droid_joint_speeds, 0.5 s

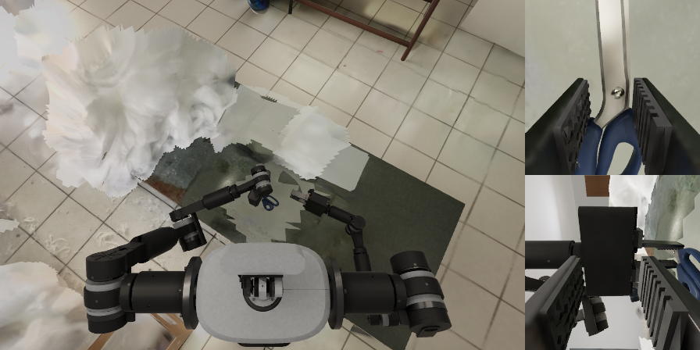R joints -109 80 89 -105 102 62 -5, 398 -129 185, 43 90 1, 0 1 -100, 32. L joints -116 -106 158 -83 -19 105 -139, 426 15 90, 1 -1 -100, 92 -40 1, 25. Camera -30 -4 1414, 39 1 -92, 0 -100 -1

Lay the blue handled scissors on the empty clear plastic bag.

[-0.09, -0.10, 0.11, -0.05, 0.13, 0.07, -0.02, 0.59, 0.16, -0.06, -0.04, 0.20, 0.20, -0.18, 0.10, 0.99]
